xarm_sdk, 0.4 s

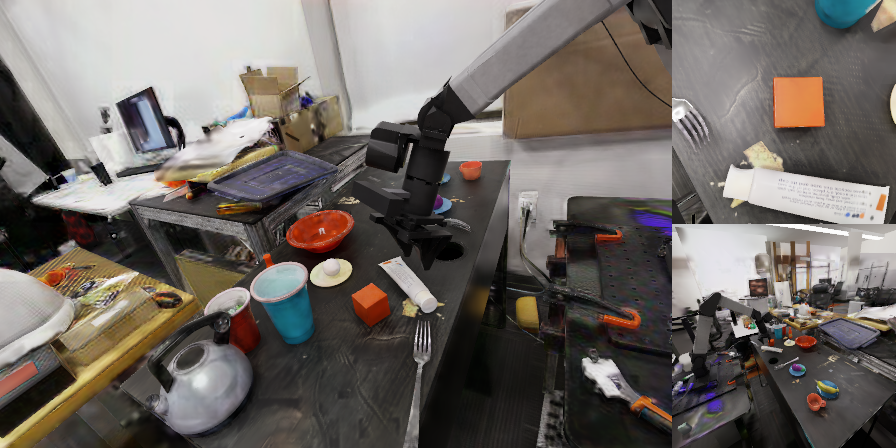R 420 95 80, 26 34 -90, 87 -49 7, 48. Camera 229 544 439, 55 -69 -47, -83 -51 -22
arm.set_servo_cartesian([420.5, 95.1, 80.2, 175.9, -25.2, 62.4])
arm.set_gripper_position(552)

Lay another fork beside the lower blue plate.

arm.set_servo_cartesian([398.3, 158.8, 85.8, 173.0, -33.8, 84.5])
arm.set_gripper_position(549)
